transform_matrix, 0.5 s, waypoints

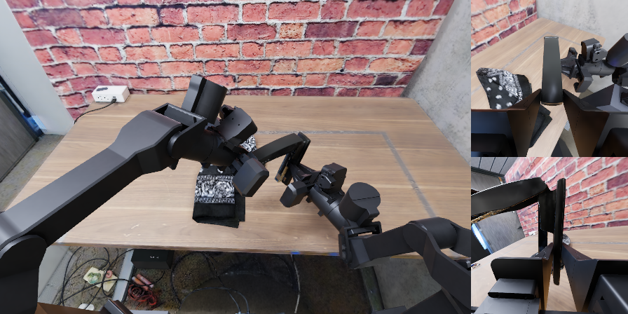R 365 -118 160, 85 52 4, 51 -81 -27, 10. L 307 -1 246, 41 -62 -67, -84 -55 -1, 29. Camera -54 18 633, 69 3 -72, 3 -100 -1
right matrix: 0.107 0.514 0.851 0.365 -0.252 -0.814 0.523 -0.118 0.962 -0.271 0.042 0.160; gripper: 0.010
left matrix: 0.360 -0.838 0.411 0.307 -0.563 -0.546 -0.620 -0.001 0.744 -0.009 -0.668 0.246; gripper: 0.029

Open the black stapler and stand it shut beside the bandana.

right matrix: 0.280 0.484 0.829 0.355 -0.422 -0.714 0.559 -0.106 0.863 -0.506 0.004 0.170; gripper: 0.003
left matrix: 0.304 -0.812 0.499 0.306 -0.382 -0.583 -0.717 -0.008 0.873 0.028 -0.487 0.221; gripper: 0.000
